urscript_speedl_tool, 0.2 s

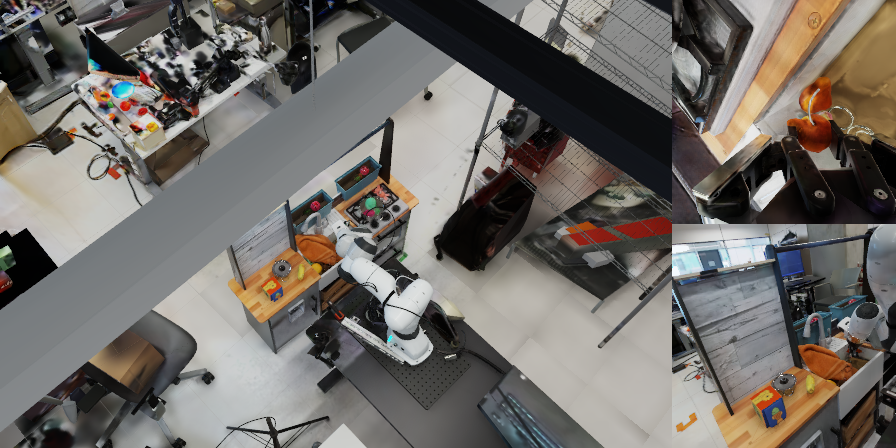R 73 3017 1752, 1 80 61, -17 60 -78, 35. Camera 3153, 1 86 51, 100 -1 0

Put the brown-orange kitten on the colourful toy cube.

speedl(in_tool([-0.005, -0.020, -0.060, 0.00, -0.01, 0.03]), a=5)
rq_move(254)
